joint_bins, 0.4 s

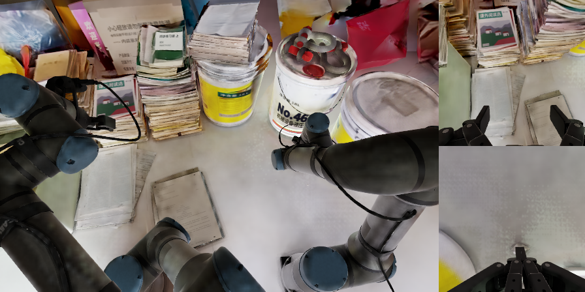R joints -83 -107 -129 -21 79 218, 517 -397 24, 23 -14 -96, 53 85 1, 0. L joints -45 -55 -110 -86 73 40, 372 352 421, 46 0 -89, 3 -100 2, 87. Camera -86 9 1005, 55 -2 -84, -4 -100 -1

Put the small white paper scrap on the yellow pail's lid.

128 128 128 128 128 128 111 128 128 128 128 128 128 254
